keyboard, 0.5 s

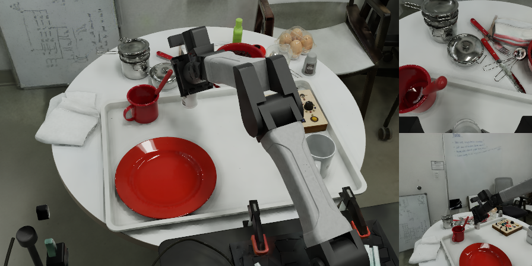R -26 824 928, -29 68 67, 92 0 40, 35. Camera 947, 0 73 69, 100 0 0

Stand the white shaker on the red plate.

> a15 r5 s64 q4 x11
